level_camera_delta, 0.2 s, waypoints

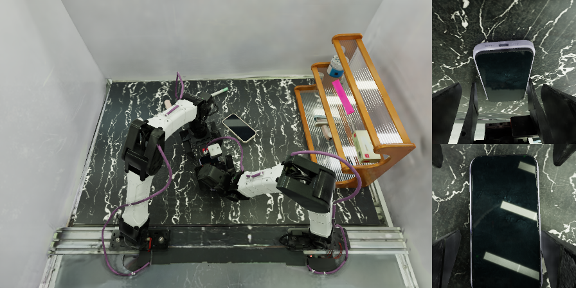R -35 939 428, -27 61 75, 94 0 34, 90. L -64 899 497, 9 99 -8, 94 -6 34, 91. Camera 958, -2 86 51, 100 3 0

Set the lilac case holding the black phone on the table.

R500497505498500497501 L501498502501500499500
